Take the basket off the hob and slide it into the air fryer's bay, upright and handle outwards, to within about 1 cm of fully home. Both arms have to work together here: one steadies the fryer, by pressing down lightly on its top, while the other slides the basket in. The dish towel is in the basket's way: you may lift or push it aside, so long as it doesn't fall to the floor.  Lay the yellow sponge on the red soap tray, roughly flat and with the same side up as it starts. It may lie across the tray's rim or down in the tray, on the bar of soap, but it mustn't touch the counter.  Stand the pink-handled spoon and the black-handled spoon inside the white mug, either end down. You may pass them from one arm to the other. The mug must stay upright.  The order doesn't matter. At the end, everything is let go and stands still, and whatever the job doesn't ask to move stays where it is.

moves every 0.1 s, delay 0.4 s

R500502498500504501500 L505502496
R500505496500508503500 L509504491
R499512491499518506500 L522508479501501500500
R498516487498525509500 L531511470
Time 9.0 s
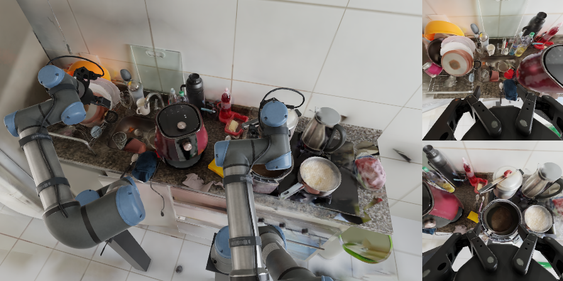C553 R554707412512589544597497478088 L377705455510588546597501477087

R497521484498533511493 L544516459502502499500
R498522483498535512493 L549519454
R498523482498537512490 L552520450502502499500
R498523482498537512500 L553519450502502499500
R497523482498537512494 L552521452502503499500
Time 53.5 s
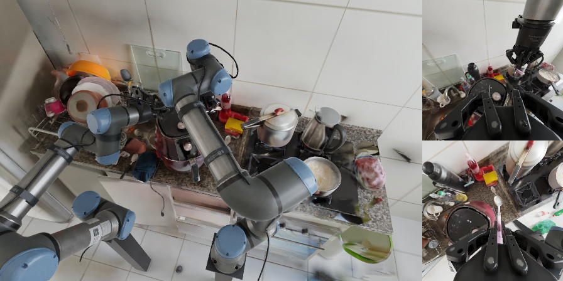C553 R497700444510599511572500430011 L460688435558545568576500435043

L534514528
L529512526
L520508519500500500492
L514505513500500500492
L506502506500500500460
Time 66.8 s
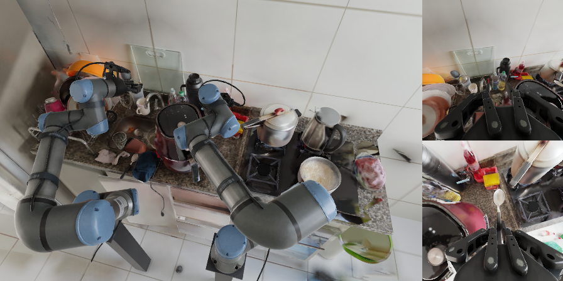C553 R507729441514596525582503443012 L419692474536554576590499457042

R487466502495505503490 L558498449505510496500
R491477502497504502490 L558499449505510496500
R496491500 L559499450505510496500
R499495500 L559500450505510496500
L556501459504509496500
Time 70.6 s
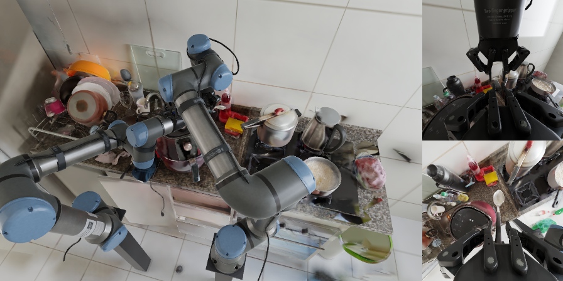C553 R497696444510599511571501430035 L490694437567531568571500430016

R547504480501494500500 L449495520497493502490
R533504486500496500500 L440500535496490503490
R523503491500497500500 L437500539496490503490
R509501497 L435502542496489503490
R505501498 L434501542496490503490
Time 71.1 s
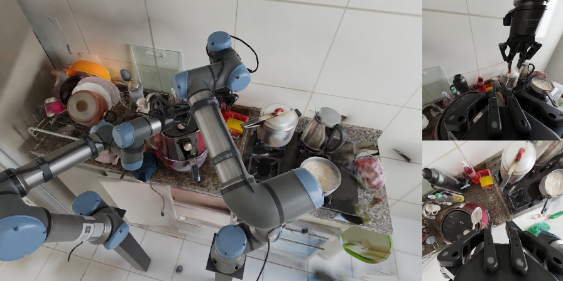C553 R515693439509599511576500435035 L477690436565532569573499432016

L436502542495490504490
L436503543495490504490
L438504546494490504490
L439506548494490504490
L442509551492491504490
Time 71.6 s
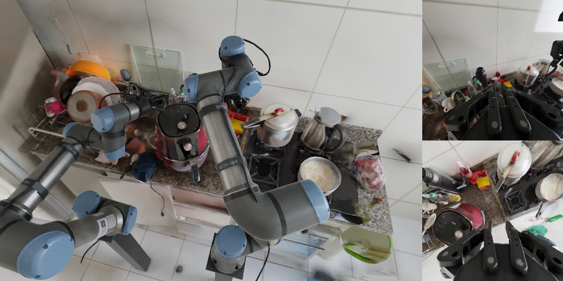C553 R522693436508599511578500438035 L449690453552539576583499444016

L444513552491491504490
L447516554490492504490
L450518555489492505490
L453521558488493505490
L455522558487493505490
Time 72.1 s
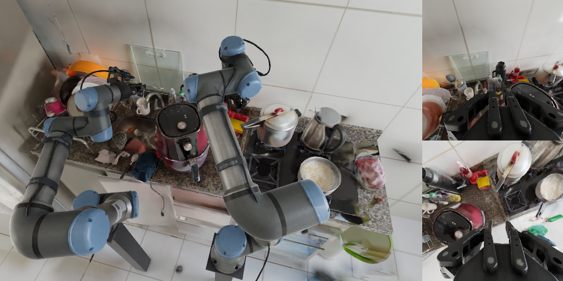C553 R522694436508599511578500438035 L422692474537550578590499457016

L457526559487494505490
L459528558486494505490
L467537557486495505490
L474544556485496505490
L488555550485497505490
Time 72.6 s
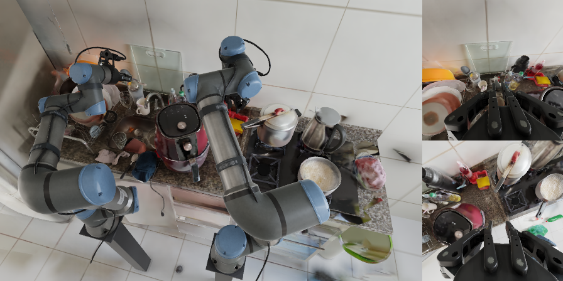C553 R522694436508599511578500438035 L400701500525566571595499468016

L496560546485498504490
L504558536487499503490
L505553531489500503490
L505537520492500502490
L503526514495500502490
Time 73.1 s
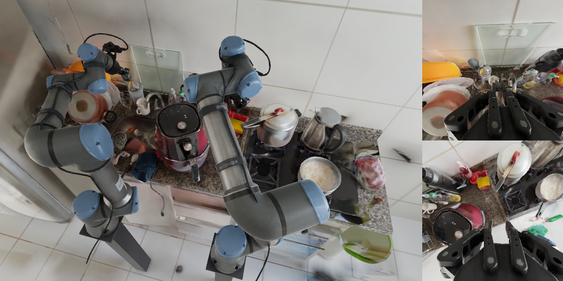C553 R522694436508599511578500438035 L388719525515581556597500475016

L501511506
L500506502
hold
hold
hold
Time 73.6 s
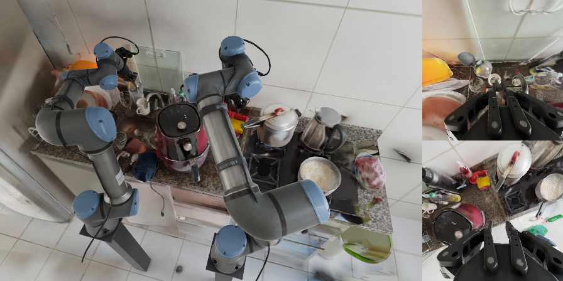C553 R522694436508599511578500438035 L390737536512589545597500475016

L499506499
L499512499
L499525499502500499490
L498534499
L498539498504500499490
L498537498503500499490
L498530497504500499490
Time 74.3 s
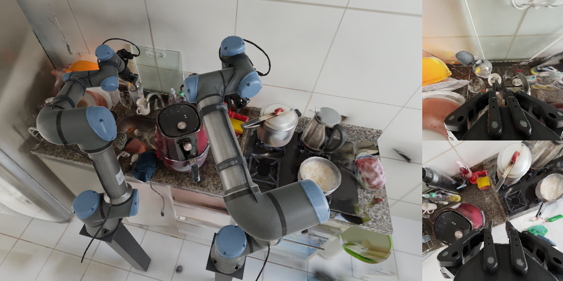C553 R522694436508599511578500438035 L390741536511589545597500475016

L498523497504500499490
L498518495505500499490
L498517494505500499490
L497517494505500498490
L498516495505500498490
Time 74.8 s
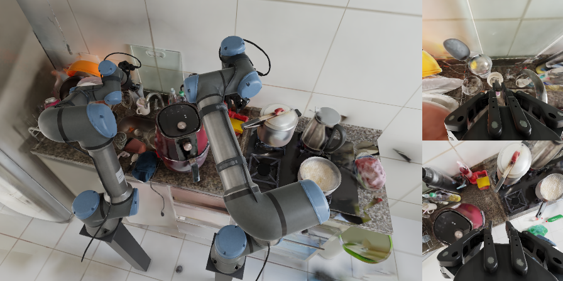C553 R522694436508599511578500438035 L389756535513586550597500475016

L498515495504500498490
L498512496504500499490
L498508497502500500521
L499505498501500500521
L500502499499500500521
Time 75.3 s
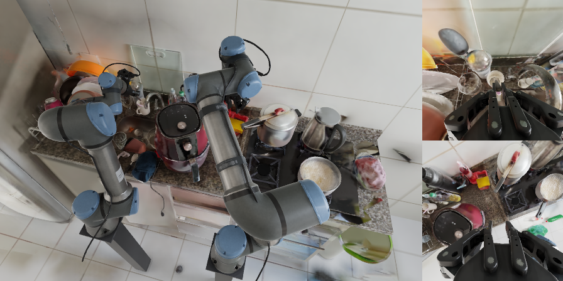C553 R522694436508599511578500438035 L389763533515581556597500475016

L500501499500500500513
hold
hold
hold
hold
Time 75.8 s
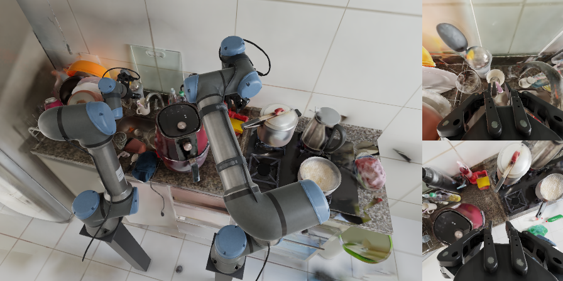C553 R522694436508599511578500438035 L388765532515580558597500475037

L499495497
L498490493
L496475485
L494464480
L494447479
L495440481499500500500
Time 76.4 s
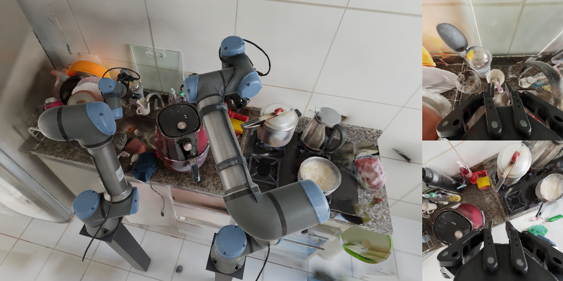C553 R522694436508599511578500438035 L388765531515580558597500475037

L497437485
L498442487
L499458491500500501500
L499471494
L499487498
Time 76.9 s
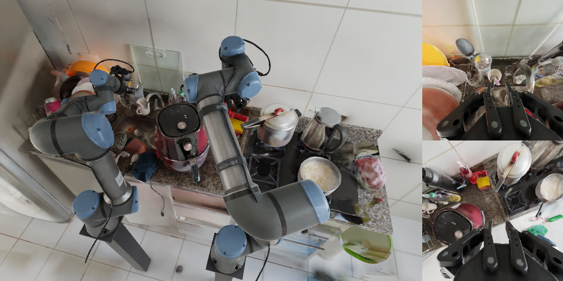C553 R522694436508599511578500438035 L386746523515580558597500475037

L500494499
hold
hold
hold
hold
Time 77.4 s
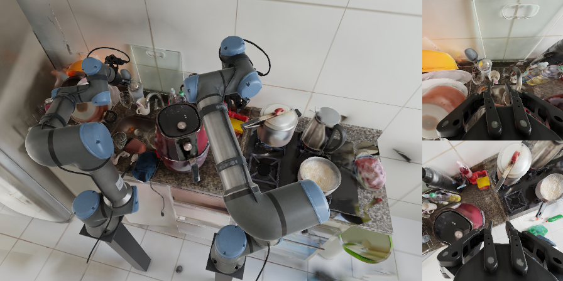C553 R522694436508599511578500438035 L386731520514581557597500475037

hold
hold
hold
hold
hold
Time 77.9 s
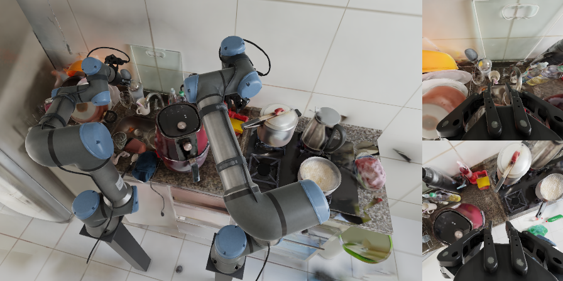C553 R522694436508599511578500438035 L386731520514581557597500475037

hold
hold
hold
hold
hold
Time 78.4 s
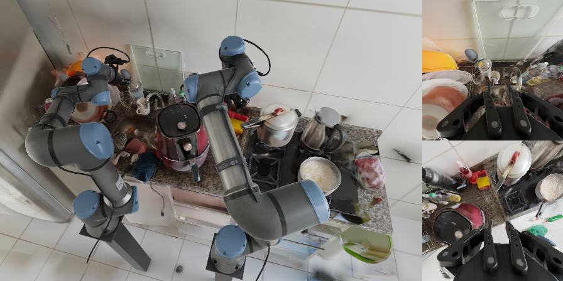C553 R522694436508599511578500438035 L386731520514581557597500475037

done
